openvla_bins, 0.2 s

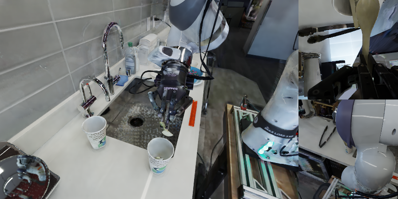R 43 66 396, -22 94 -25, 94 13 -30, 10. Camera 692, 6 -79 -61

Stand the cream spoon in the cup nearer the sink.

125 139 121 111 109 133 1
